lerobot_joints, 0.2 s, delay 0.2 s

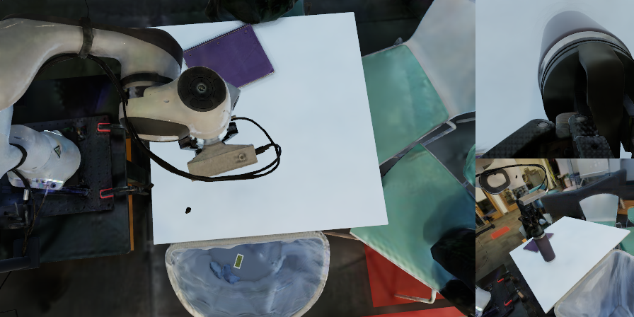R joints -9 -6 2 -130 -1 121 -107, 486 -62 310, -3 -1 -100, -99 -17 3, 21. Camera 529 -256 1116, 3 18 -98, 99 -12 0
{"j1.pos": -9.2, "j2.pos": -6.4, "j3.pos": 2.3, "j4.pos": -130.0, "j5.pos": -0.5, "j6.pos": 121.5, "j7.pos": -107.5, "grip.pos": 23}

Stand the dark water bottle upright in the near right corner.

{"j1.pos": -12.0, "j2.pos": -14.1, "j3.pos": -1.4, "j4.pos": -138.2, "j5.pos": -0.6, "j6.pos": 123.7, "j7.pos": -109.4, "grip.pos": 0}
